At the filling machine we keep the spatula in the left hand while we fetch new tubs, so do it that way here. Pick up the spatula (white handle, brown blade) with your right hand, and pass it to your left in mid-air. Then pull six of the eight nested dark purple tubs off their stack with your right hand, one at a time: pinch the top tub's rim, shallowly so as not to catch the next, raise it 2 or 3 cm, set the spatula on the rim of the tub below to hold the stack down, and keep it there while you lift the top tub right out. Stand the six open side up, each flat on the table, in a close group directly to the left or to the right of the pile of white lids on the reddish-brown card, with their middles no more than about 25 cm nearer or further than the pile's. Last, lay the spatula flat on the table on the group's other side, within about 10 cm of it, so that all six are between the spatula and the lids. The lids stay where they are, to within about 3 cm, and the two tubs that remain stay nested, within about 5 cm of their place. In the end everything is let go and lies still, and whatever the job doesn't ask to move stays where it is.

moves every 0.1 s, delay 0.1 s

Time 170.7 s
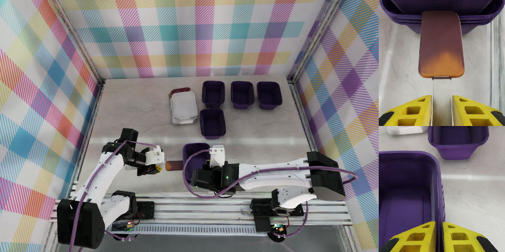C559 R513703331490568572599506508006 L460711328562578505508500400016

R506459507498494493495
R515471514498492492495
R535489529498492490495
R544499538497491492495
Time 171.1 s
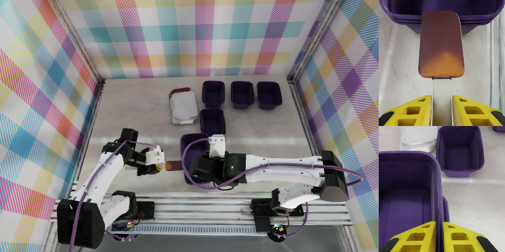C559 R516689337489567574599506509006 L460711328562578505508500400016

R552507545496491493495
R548509547497489496495
R541508550499488499495
R536507552500486501495
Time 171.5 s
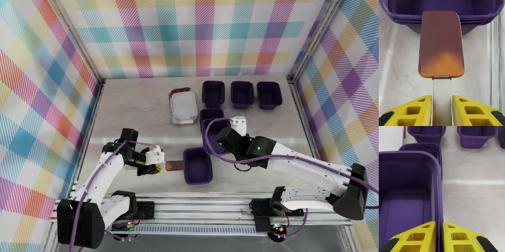C559 R540688354498569573600500503006 L460711328562578505508500400016

R534507556502486502495 L499499500502500500490
R533506559505486503495 L499496500503500500490
R532513559506488503495 L499493501506500500490
R531521559506489502495 L500490501508500499490
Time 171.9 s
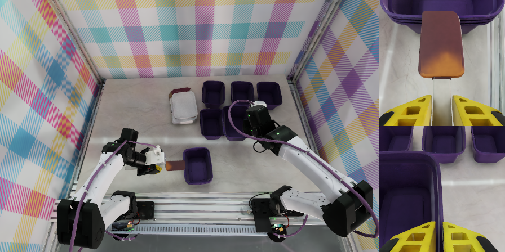C559 R561690372502568573600500497006 L460711328561579506508502400016

R518536549504489502495 L500488502509499499490
R507543539504489502495 L499488503508499498490
R491542526505488503495 L496492505506496498490
R483537521506488504495 L493495508505494497490
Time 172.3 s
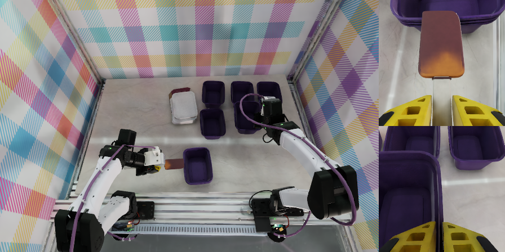C559 R572704382505571571600497496005 L459708329560579513509510401016

R481534515506489504495 L490497509504492497490
R482535512505491504495 L490498509504492497490
R483530509504492504495 L492499507504493497490
R484523508503492504495 L494500505503495497490
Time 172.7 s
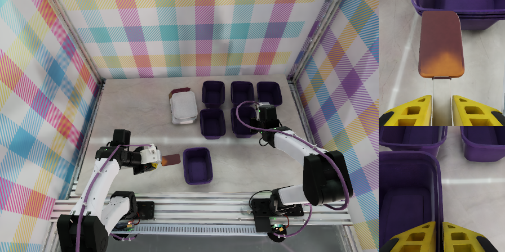C559 R570716384503571570600497499005 L455708332559578521519512403016

R485514508504493504495 L497499503503497497490
R485511506504493504495 L500499502502499497490
R486510503503493504495 L503499500502500497490
R486510501502493504495 L503499499502501497490
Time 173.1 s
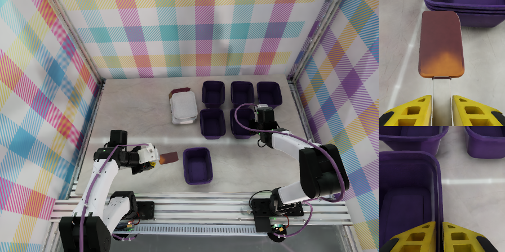C559 R570718385503570571600497499005 L453708333558578524522513403016

R486509501501493503527 L503499499502501497490
R486509501501492503527 L503499499502501497490
R487509500501493503520 L504499499502501497490
R486509500501493503500 L504497500502501497490
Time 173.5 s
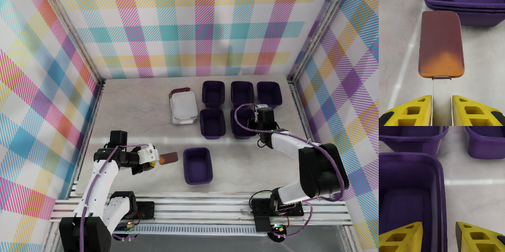C559 R570719386502570572600498499031 L453709333558578524522513403016

R487507500500493503500 L503497500
R489503501501494502500 L503498500
R493492497499496501500
R498485492497499500500
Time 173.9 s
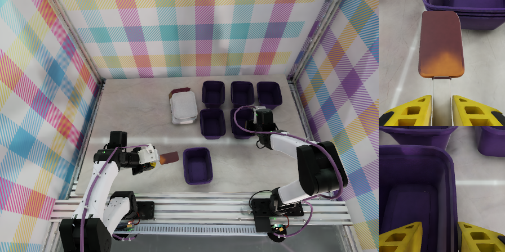C559 R568721386498570572600499504031 L454708333560576525522514404016

R501474485497502500500
R504460482499505500500
R495458475501507501500
R487465468500510500500
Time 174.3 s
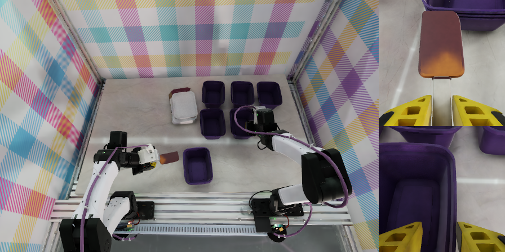C559 R565713381496570571600500505031 L454708333560576525522514404016

R474480454498511500500
R468489445497512499500
R463487442499512500500
R464485442500514500500
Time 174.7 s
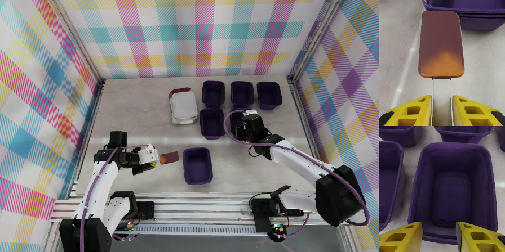C559 R546707366490569571599503511031 L454708333560576525522514404016

R466487443500514499496
R467483446501514499500
R466483451502513498495
R467486453502511497500
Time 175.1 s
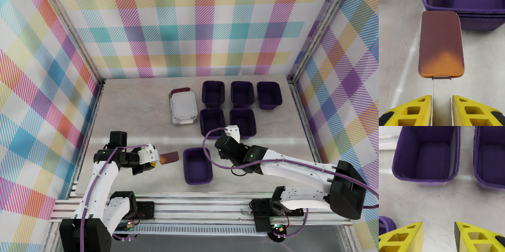C559 R524705346485571568599506515027 L454708333560576525522514404016

R474487461504510496500
R481486469505510496500
R496490483506510495500
R506493492506509493500
